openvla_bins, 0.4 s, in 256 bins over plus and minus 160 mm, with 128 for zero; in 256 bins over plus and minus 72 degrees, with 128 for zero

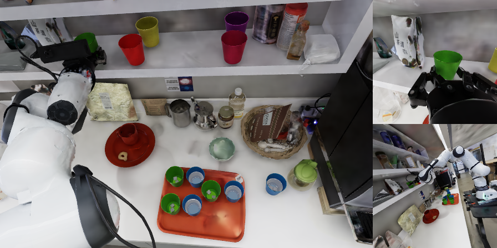R -338 -257 827, -10 -68 72, 99 -16 -2, 65. Camera 1029, -11 -56 -82

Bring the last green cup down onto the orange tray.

128 127 127 128 128 128 255
